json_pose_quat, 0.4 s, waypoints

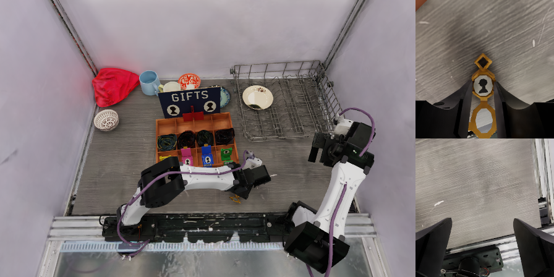R 191 -402 197, 55 -15 -82, -25 -97 1, 80. L 137 -118 21, 34 -19 -92, -49 -87 0, 25. Camera -167 -5 978, 50 1 -87, -1 -100 -2
{"right": {"position": [0.191, -0.402, 0.197], "rotation": [0.041, 0.947, -0.120, 0.295], "gripper": 0.080}, "left": {"position": [0.137, -0.118, 0.021], "rotation": [0.051, 0.947, -0.249, 0.195], "gripper": 0.025}}

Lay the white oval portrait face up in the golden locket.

{"right": {"gripper": 0.079}, "left": {"position": [0.136, -0.120, 0.019], "rotation": [0.054, 0.948, -0.248, 0.193], "gripper": 0.000}}
